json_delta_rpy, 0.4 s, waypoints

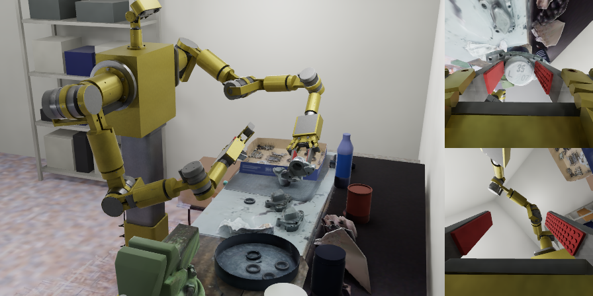R 434 -46 317, 5 97 25, -66 22 -71, 82. L 627 0 212, 3 -83 -56, 95 -15 26, 52. Camera 947 -1674 879, -32 88 -34, 94 34 0

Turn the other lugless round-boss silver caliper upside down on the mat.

{"right": {"rotation": {"roll": 0.0, "pitch": 0.1, "yaw": 0.0}}, "left": {"position": {"x": 5.6, "y": -27.6, "z": 55.1}, "rotation": {"roll": -13.5, "pitch": 16.6, "yaw": 6.3}, "grip": 0.13}}
